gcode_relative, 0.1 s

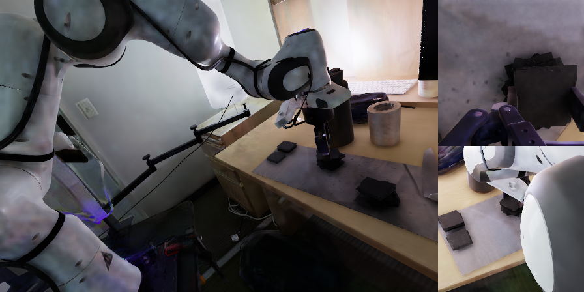R 665 147 47, 0 0 -100, 58 82 0, 50. Camera 387 -373 457, -1 91 -42, 91 -17 -38

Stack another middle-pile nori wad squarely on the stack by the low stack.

G91 G1 X0.0 Y0.0 Z1.1 A0.0 B0.0 C0.0 S10.0
